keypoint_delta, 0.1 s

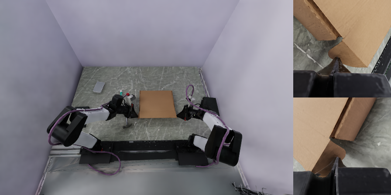R 244 798 337, -69 56 46, 73 52 45, 0. L -54 803 333, 80 56 21, 57 -60 -56, 0. Camera 855, 2 86 52, 100 -2 0

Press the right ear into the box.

R493505498502503501502502501 L508500501498500506498500505
